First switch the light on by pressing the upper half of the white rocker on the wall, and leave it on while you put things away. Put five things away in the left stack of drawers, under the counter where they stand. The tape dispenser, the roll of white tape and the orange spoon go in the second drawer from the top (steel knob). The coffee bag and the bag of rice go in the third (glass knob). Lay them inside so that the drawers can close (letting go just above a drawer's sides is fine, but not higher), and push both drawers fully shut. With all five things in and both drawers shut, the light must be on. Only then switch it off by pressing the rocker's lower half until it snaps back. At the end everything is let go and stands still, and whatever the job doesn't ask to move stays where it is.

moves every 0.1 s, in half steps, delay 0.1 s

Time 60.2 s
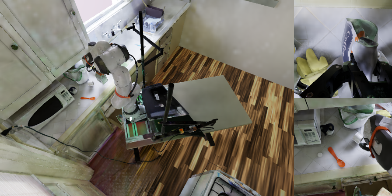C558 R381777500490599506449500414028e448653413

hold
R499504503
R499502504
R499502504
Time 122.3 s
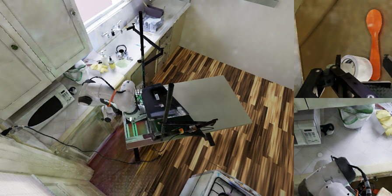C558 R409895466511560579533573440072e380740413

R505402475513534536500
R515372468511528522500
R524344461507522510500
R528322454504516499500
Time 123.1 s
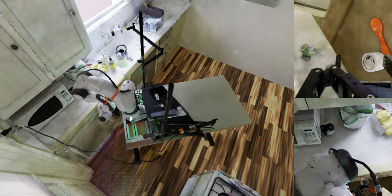C558 R411867456520559578512578438072e383710411

R505362455490500482500
R497358451482500483500
R494354447475500480500
R487348443466500479505
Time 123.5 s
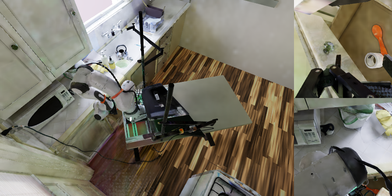C558 R409850449525563574519572433072e393690410

R476340444459500481505
R466342452455500489505
R462348459451500496500
R439360473452498507500
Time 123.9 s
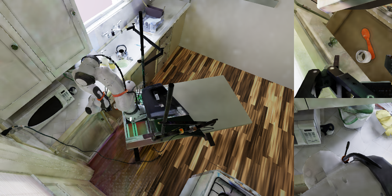C558 R402831442531575558522554419078e411670410

R420372485454496514500
R415396495464496519500
R418420500470496520500
R425440502474496518500
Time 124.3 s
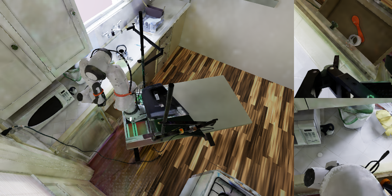C558 R387815442524588542518539410078e429658409

R447462498481496512500
R439476506481498514500
R430488511482498516500
R416492520479500519500
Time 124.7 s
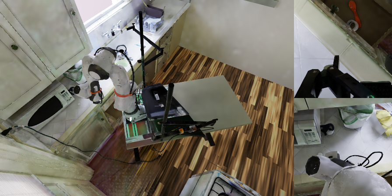C558 R378810443516593534515532406078e434656408

R433496519483500514500
R429504522484500515500
R423512522483500518500
R412516525479500521500
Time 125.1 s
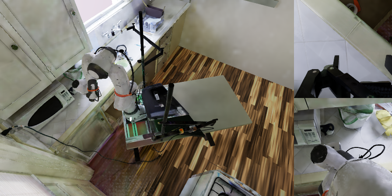C558 R367809447506596527511526404078e433657411

R429516522484500517500
R427514527485500519500
R420512527486500523500
R408510528486502528500
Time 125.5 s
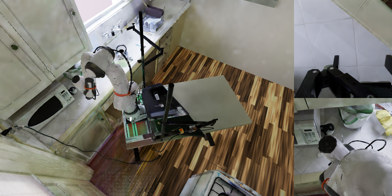C558 R356810451495598520507520402078e428659415

R429510520489500520500
R427506521490500522500
R420502520489502526500
R419498521488502529500
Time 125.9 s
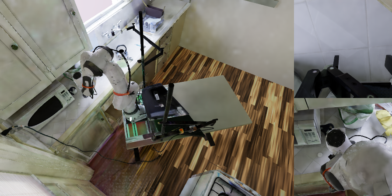C558 R345809456483597515503516401078e425662420

R414490527490504535500
R411482530488506537500
R425484523491504532500
R424474526490506536500
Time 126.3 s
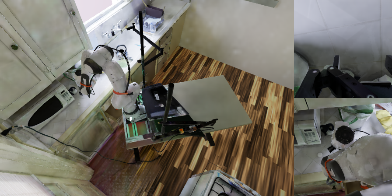C558 R333806461466593512496511401078e425665427

R420464525490508541500
R420454525488510548500
R424448526486510550500
R447466517488506535500
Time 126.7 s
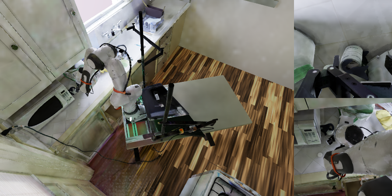C558 R323798466446584510488504401078e427668437

R466486504493500519500
R477498494497496509500
R483502486499494504500
R486502483501494502500
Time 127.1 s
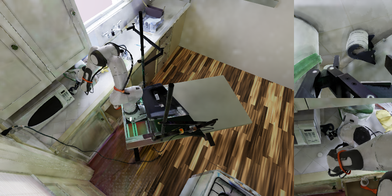C558 R320796468439579509486500401078e430671443

R490502486
R493502492
R494502495
R497502497
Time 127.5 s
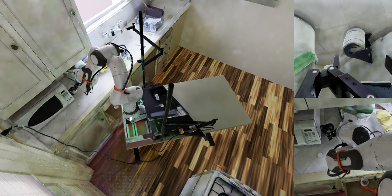C558 R319796467439579508488500401078e430671444

hold
hold
hold
hold
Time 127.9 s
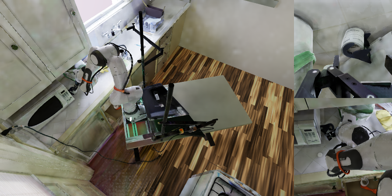C558 R318796466439579507489500401078e429671444

R503500503
R503500503
R503500503
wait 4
R482520503500500500506
R466542506498500501506
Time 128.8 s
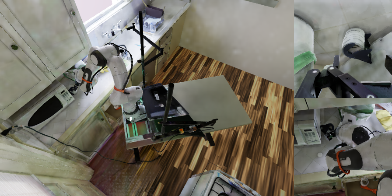C558 R318797467439579508488501401079e428672444

R452554507498500501505
R445562506
R444564507
R444562509
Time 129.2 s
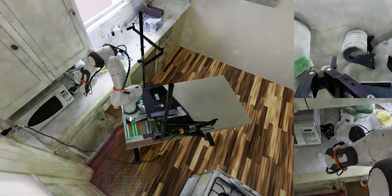C558 R312804467439579507489501401084e422677445

R449554510
R453546510
R463536509
R474528510
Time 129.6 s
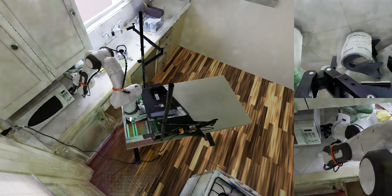C558 R306810467439579507490500401084e416683447

R482520510
R488514508
R494510506500504500460
R495508504500504500460
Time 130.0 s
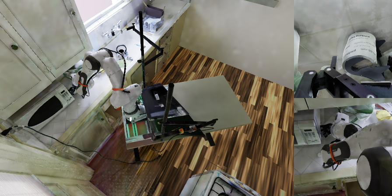C558 R304812468439579507489501401082e414686448

R498506501498504501460
R498506501498502501460
R498506501498502501460
R498506501497502499460
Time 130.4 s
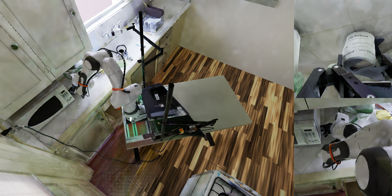C558 R304812468439579508489501401067e413686448

R499506498497502499460
R499506498
R499506498
R501506497
